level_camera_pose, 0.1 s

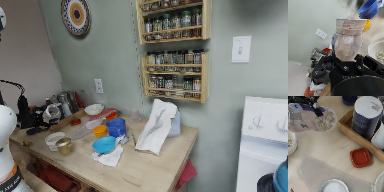R -557 388 855, 60 30 74, 32 76 -57, 72. Camera 516, -3 34 94, 100 10 0
R361597464560530574532576443072

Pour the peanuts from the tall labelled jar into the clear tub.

R359594461560526576524585452050
